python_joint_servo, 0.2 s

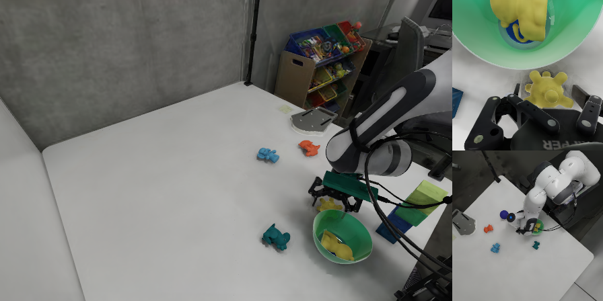R joints 3 45 0 -122 32 156 30, 491 35 15, -13 21 -97, 84 54 0, 88. Camera 283 534 641, 66 -36 -66, -46 -89 2
arm.servo_j([0.048, 0.791, -0.004, -2.126, 0.559, 2.730, 0.525])
arm.gripper.move(0.088)

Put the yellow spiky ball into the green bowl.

arm.servo_j([0.049, 0.787, -0.004, -2.133, 0.560, 2.733, 0.525])
